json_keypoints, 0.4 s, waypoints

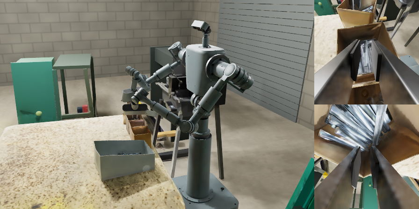R 439 -330 101, 11 -33 -94, 95 32 0, 15. L 452 -119 126, -19 -74 -64, -97 25 -1, 17. Camera 938 1679 887, -32 -88 -34, -94 34 0
{"right": {"points": [425.6, -290.7, 213.8, 422.6, -335.3, 101.1, 455.8, -324.1, 101.2]}, "left": {"points": [474.6, -29.6, 202.6, 434.3, -114.2, 125.4, 470.0, -123.5, 125.8]}}

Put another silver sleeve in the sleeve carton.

{"right": {"points": [424.4, -291.4, 228.8, 422.0, -335.9, 116.1, 454.6, -325.1, 116.4]}, "left": {"points": [475.6, -23.8, 221.8, 435.0, -108.1, 144.5, 470.4, -117.4, 144.6]}}
